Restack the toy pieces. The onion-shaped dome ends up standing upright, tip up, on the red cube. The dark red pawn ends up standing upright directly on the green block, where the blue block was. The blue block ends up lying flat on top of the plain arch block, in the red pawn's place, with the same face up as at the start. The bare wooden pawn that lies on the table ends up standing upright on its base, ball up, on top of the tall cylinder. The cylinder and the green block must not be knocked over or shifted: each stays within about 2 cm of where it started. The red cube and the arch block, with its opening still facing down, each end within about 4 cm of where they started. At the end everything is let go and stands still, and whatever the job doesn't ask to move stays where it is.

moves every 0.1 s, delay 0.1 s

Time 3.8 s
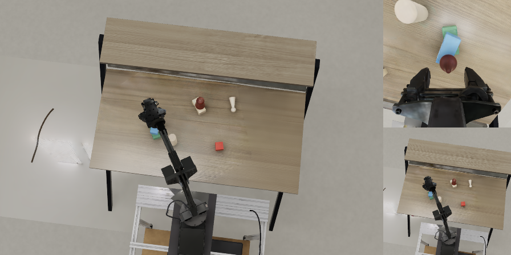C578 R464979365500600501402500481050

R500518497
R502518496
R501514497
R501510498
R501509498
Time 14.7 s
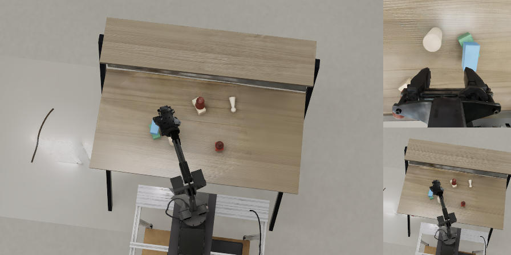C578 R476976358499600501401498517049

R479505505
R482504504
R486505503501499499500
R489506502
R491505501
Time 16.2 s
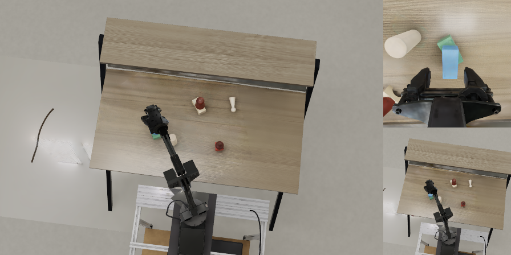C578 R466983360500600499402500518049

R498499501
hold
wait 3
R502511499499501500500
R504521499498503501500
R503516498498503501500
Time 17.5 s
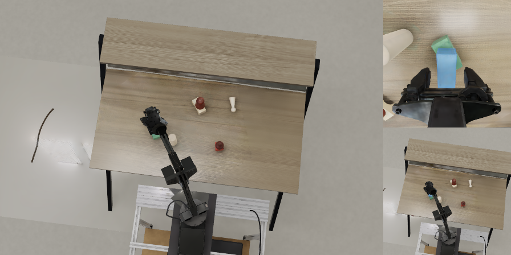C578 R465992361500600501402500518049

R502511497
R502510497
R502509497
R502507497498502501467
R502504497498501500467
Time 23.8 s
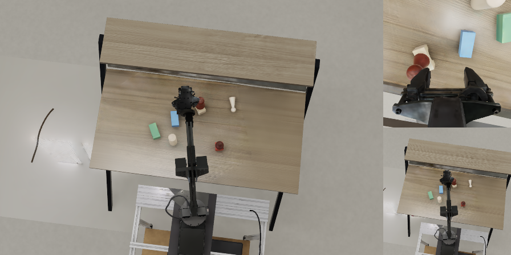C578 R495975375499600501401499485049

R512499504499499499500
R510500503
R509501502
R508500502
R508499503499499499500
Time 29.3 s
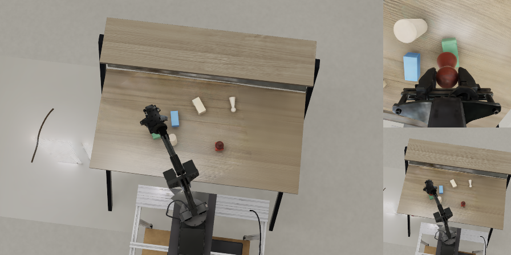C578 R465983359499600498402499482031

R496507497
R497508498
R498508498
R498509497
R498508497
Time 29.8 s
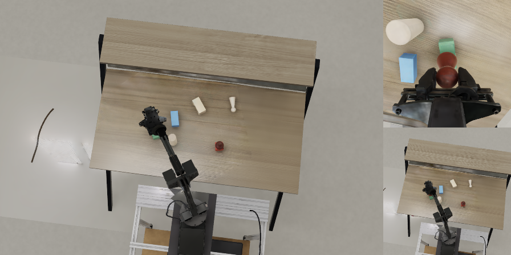C578 R465985358499600500402499481031

R498505497
R498502498
R498501498
R498502498
R498501499
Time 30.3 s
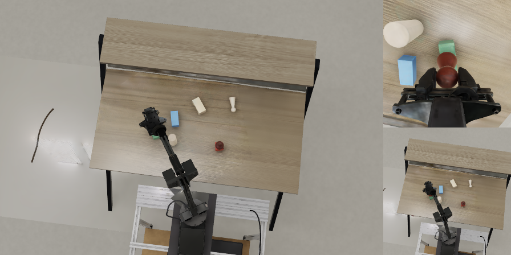C578 R465986358499600499402499481031

hold
R498501499
hold
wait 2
R500500499500500500520
R499500499500500500520
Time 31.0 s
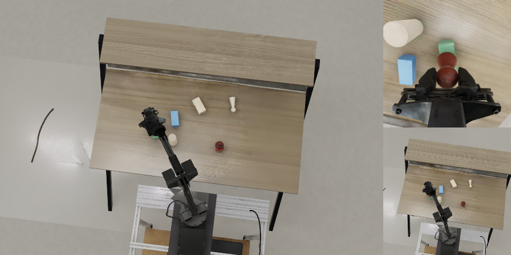C578 R464986358500600500402500481034

R500500500500500500514
hold
hold
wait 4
R500485500
R500470501
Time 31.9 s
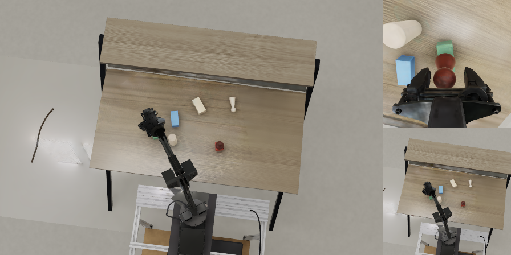C578 R464986357500600499402500480050

R503464503501501500500
R505459506503502501500
R518475510502502501500
R529490516502503501500
R527497513500504500500
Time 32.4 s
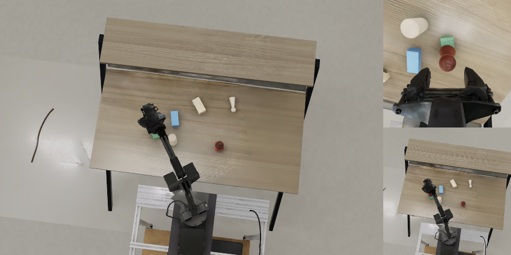C578 R466974359500600500402500480050

R526506513500505500500
R526515512500504500500
R529521513499504500500
R521514508499503500500
R514518504498503501500
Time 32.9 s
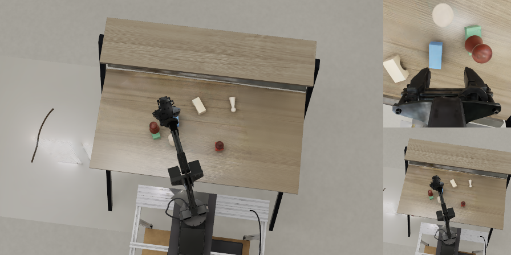C578 R478978366500600501401500486050

R510522503499503501500
R510525502499503500500
R509521501498503500500
R507516501
R505509500
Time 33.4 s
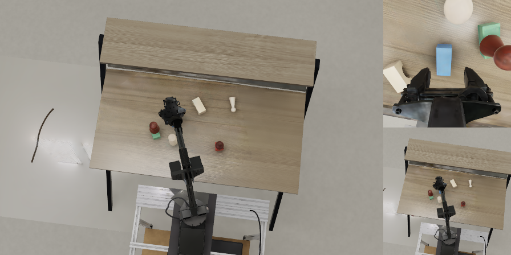C578 R482988368500600500401500489050

R504508499
R503509500
R503510499499502501500
R503509499
R503508499
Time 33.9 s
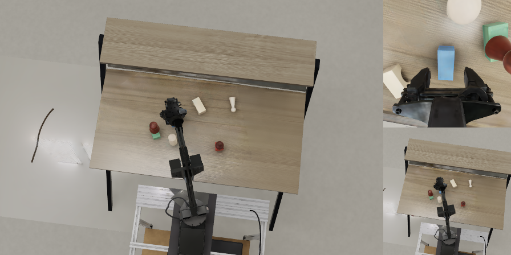C578 R483992368500600500401500490050

R502508500
R502508499
R502505499
R501502499
hold
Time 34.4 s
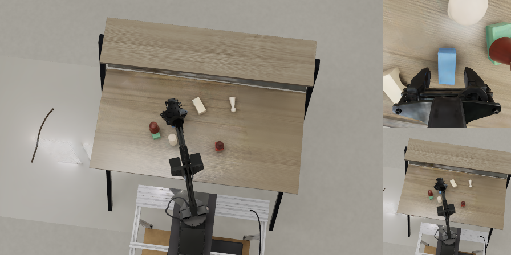C578 R483995368501600500400501490050

R502501499
hold
hold
hold
hold
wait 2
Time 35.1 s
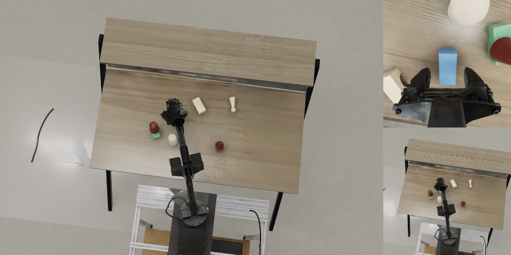C578 R484995368500600499400500491050

R500508500501501500500
R500514500
R500516498
R500509499
R500508499
R500508500
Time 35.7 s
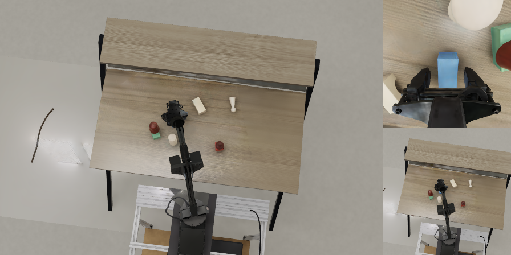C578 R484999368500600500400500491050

R500508499
R500508499
R500506499
R500504500499501500467
R500502500499501500467
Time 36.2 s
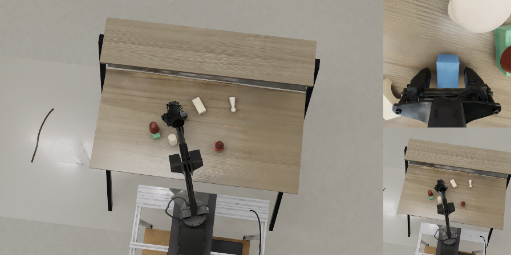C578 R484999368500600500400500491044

R501499500500501500480
R500496501501501500490
R500496501501501500490
R500497501500500500490
R500498501
R500498501
R500497501
R500497501
R500498501
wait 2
R500488500
R501477500501499500490
R508468505502493500490
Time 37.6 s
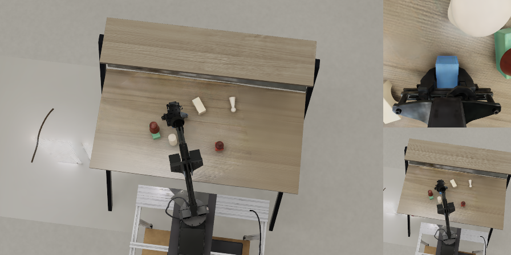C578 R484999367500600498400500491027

R515462511502488500490
R525473515502488500490
R532485517501488500490
R528492514500491500490
R529499514500492500490
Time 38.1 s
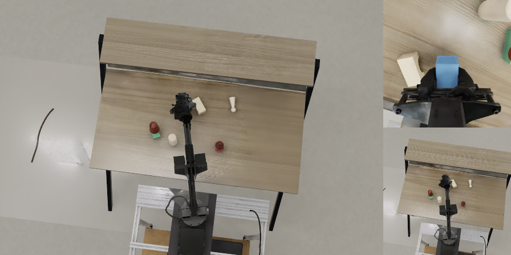C578 R494989373499600500404500471027

R528504512499491500490
R525504512499493500490
R516503507499496500490
R510506505500496500490
R507509504500495500490
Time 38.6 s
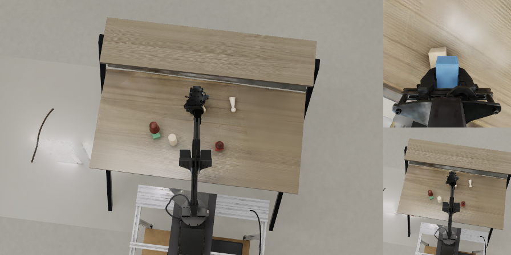C578 R505990378500600499409499459027

R508510505500496500490
R508508505500497500490
R505505504
R502505503
R500506503
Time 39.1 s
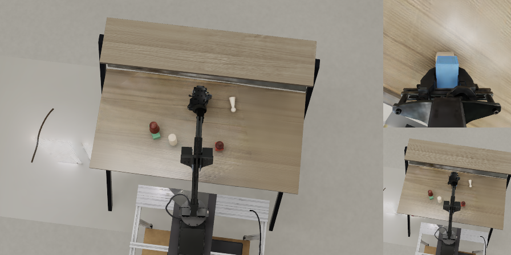C578 R508994379500600497411498455027

R500507502
R499508501
R499506501
R500504501
R500503500
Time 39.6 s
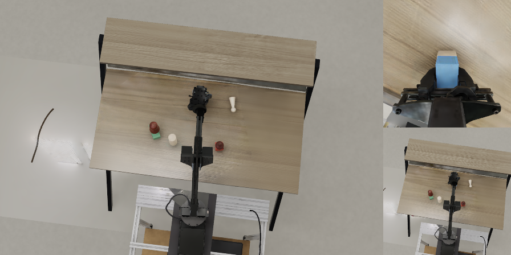C578 R508996380500600498411499455027

R499502500
hold
hold
hold
hold
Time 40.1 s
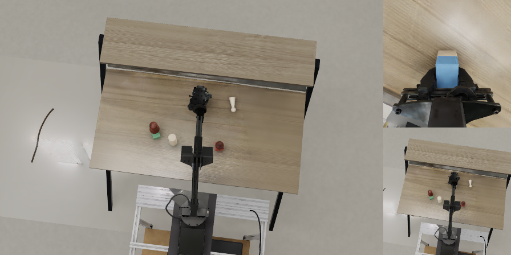C578 R508996380500600499411500454027

hold
hold
R500500500500499500524
R500500499500499500524
R500500500500500500516
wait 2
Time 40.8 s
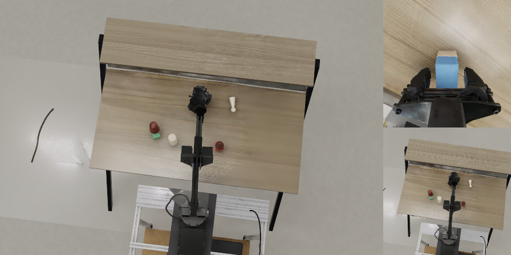C578 R508997380500600499411500454049

hold
R501484501
R501469501501499499500
R506465501504502500500
R511462503508506500500
R524476500509509501500
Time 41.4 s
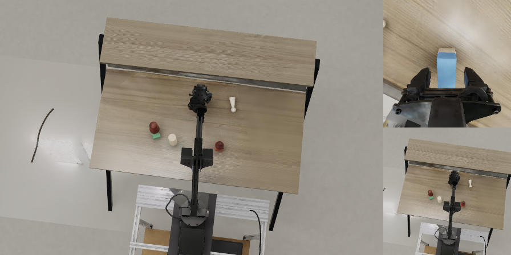C578 R509989380500600500411500454050

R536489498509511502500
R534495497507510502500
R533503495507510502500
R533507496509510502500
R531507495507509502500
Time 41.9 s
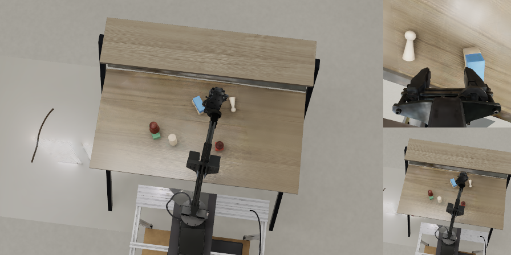C578 R523986380496599515405501469050

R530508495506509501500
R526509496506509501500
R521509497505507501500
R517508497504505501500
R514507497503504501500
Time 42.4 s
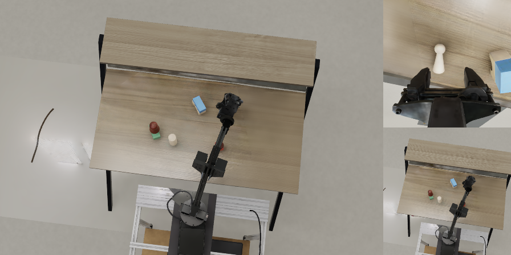C578 R535990379497596527402501483050

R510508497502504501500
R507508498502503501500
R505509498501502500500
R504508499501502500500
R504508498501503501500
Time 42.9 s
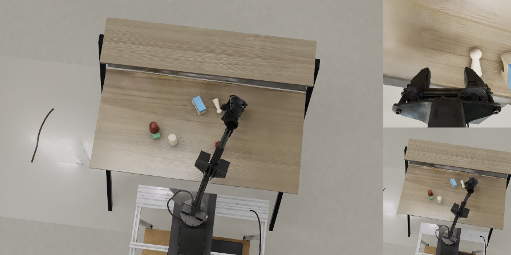C578 R539993379497595531401501488050

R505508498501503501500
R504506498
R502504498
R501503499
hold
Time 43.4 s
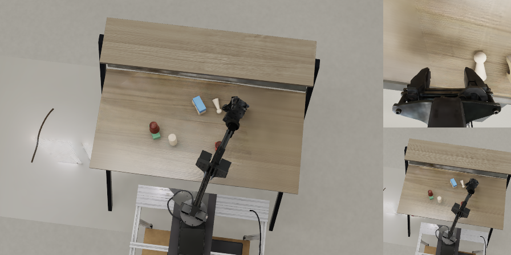C578 R540995379497594533400500490050

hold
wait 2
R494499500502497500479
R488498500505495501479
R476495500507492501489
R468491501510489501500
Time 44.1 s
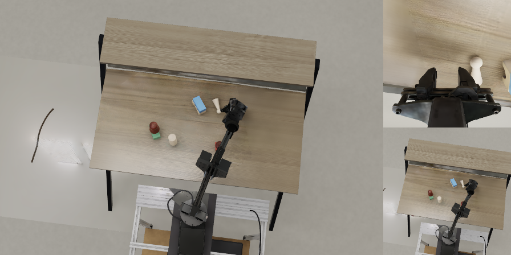C578 R538997378494593535401499486030

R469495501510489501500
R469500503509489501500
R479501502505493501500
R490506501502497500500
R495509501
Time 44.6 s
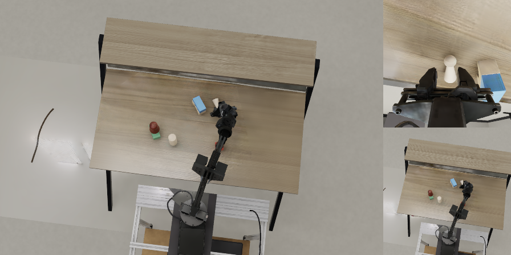C578 R528998377486588546404499472030

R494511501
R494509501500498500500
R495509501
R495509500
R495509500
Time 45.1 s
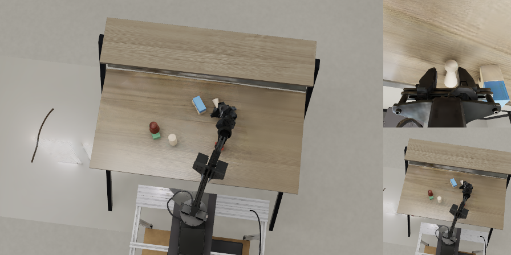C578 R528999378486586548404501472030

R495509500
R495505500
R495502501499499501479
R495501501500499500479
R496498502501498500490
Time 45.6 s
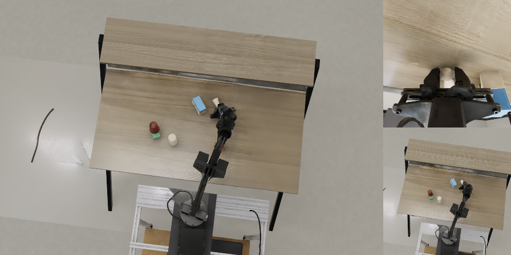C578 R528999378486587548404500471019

R496495503501498500492
R495497502500498500492
R496498502500499500492
R496498502
R496497502
R496497502
R496497502
R496498502
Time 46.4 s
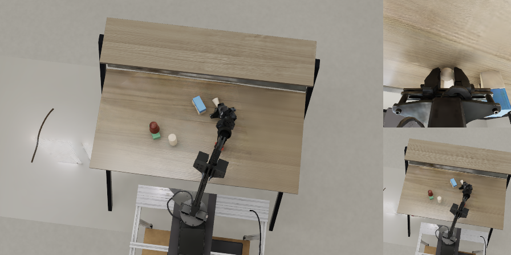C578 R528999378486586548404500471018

R498499501
hold
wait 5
R500489500499499499490
R500477501499498498490
R500470501496494493490
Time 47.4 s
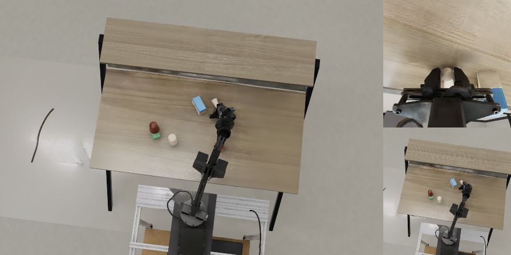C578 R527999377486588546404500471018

R500467502494492488490
R498467502493490486490
R495469501492490487490
R494469500492490487490
R493469499493490487490
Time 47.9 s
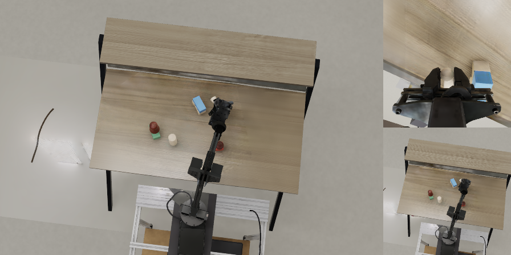C578 R527989376500595530412514455018

R491470498493490487490
R489471496492490487490
R486472495492490487490
R485474494491490487490
R482477492492489487490
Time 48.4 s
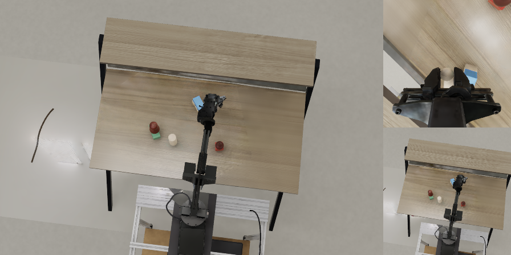C578 R524976372520597514426524437018

R479480490492489487490
R477484488491490487490
R475488487491490487490
R474492486491489487490
R474495485490489488490
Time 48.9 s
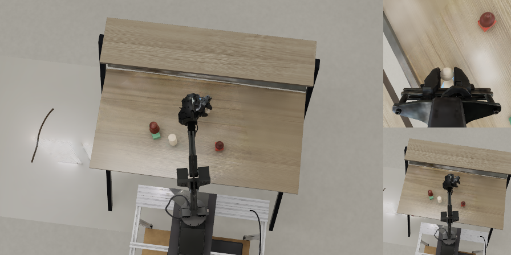C578 R514967367542591505445529422018

R475499484489490487490
R475500484490490487490
R474499483489489487490
R474499484489489487490
R475500484489489487490
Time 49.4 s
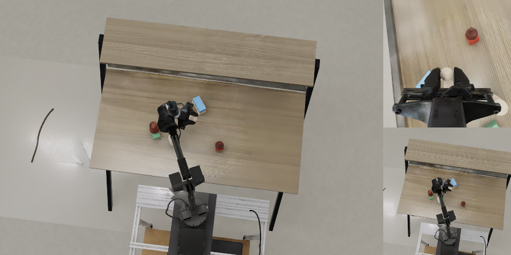C578 R503965359562578499467525409018

R476501484489490486490
R475503484488489486490
R476503486489490487490
R484503490493493491490
R488504492493494493490
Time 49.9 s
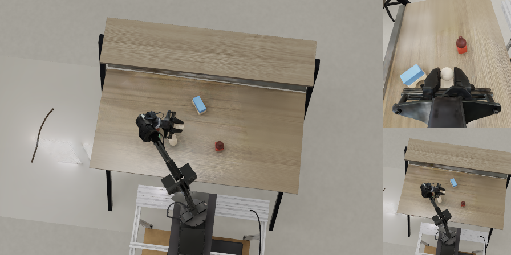C578 R491964352578562499486517402018

R490504491493495493490
R490504492493495493490
R491504493494495494490
R493503495495497495490
R495504495496497495490
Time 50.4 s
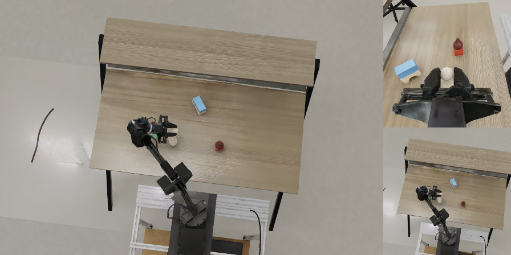C578 R487965349584554501495510401018

R495505496496497495490
R495505495495497496490
R495506495495497496490
R497504497496498497490
R499502498497499498490
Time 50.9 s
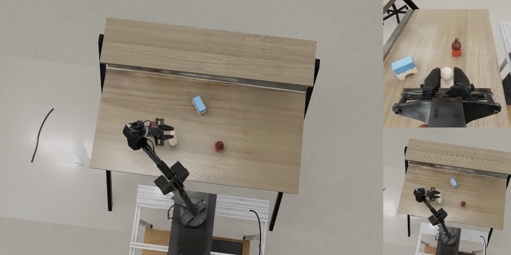C578 R484966347587549502499506400018

R501501498
R501501498
hold
hold
hold
hold
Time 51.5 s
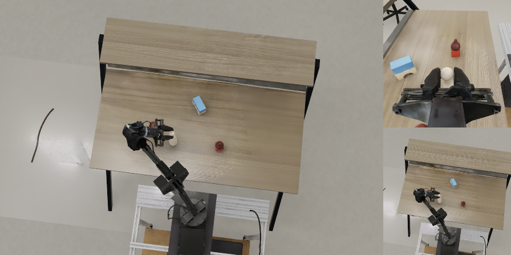C578 R484966347588548502500505400018

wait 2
R500505500500499498490
R499508500499498498490
R499507499498499498490
R499507500
R499508501501500501490
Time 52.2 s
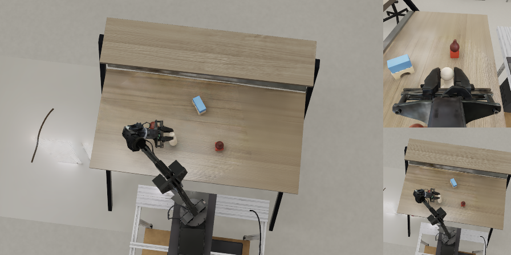C578 R484968346589545502501501400018

R499509501
R499509501
R500507500501500502490
R500505500
R499505501
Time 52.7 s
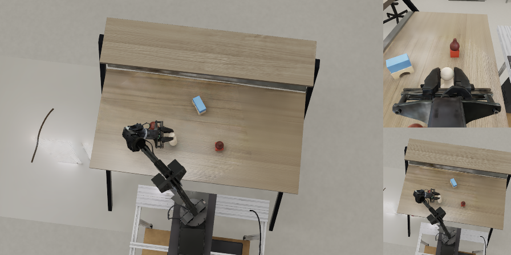C578 R484970346590544502501502400018

R500504501
R500504501
R499504501
R500504501
R500503501
R499502500
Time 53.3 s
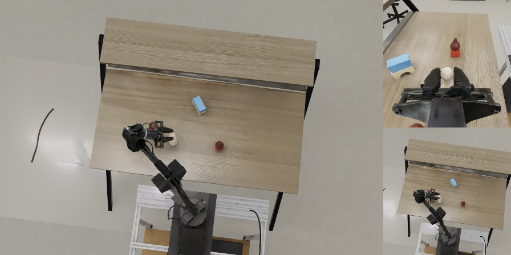C578 R484970346590544502501504400018

hold
R500502500
hold
R500501500500500501533
R500501500500500500533
R501498498499501498523
R501495499500501499505
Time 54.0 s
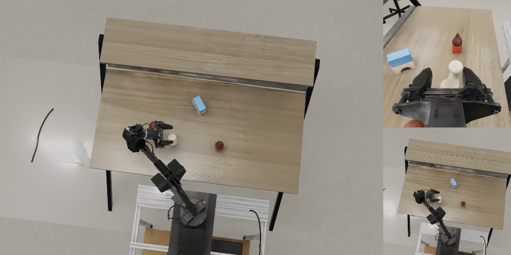C578 R483973347588546504503503400047

R501496500
R500496499
R500497500
hold
hold
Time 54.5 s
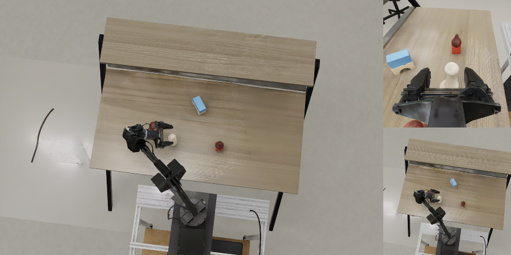C578 R484972347589546504503502400050

R495486498
R490474497501501500500
R490470489
R491469480502498502500
R497475474
R502483473
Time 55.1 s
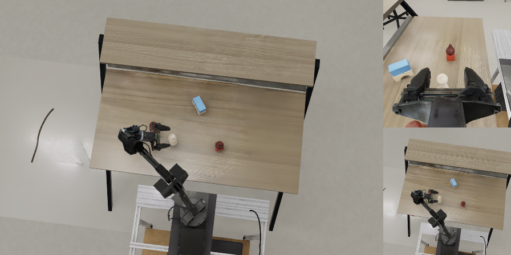C578 R481961341589545502500504400050

R504488476
R503491481501500500500
R502493485
R502495487
R502496489
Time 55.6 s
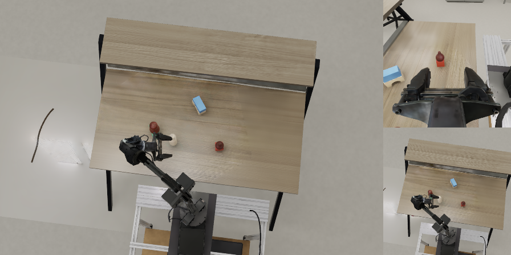C578 R484955332589545502501504400050

R501497491
R500497492
R501497491
R501497491
R501497492
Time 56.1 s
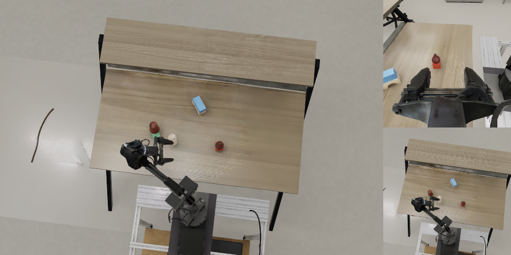C578 R485953328589545503501504400050

R500499495
R500500497
R499500498
R499500498
R499500498
R499500498
hold
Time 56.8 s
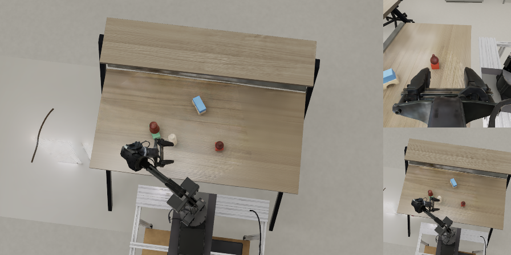C578 R485953327589545503501504400050

hold
hold
hold
hold
hold
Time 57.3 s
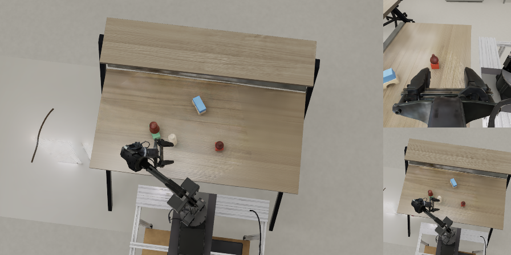C578 R485953326589545503501504400050

hold
hold
hold
hold
hold
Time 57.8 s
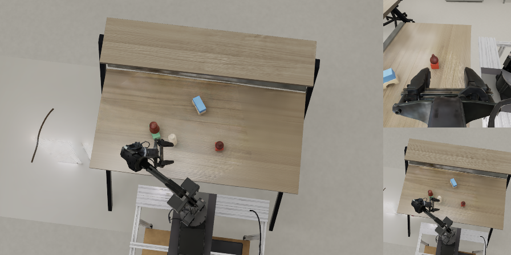C578 R485953326589545503501504400050

hold
hold
hold
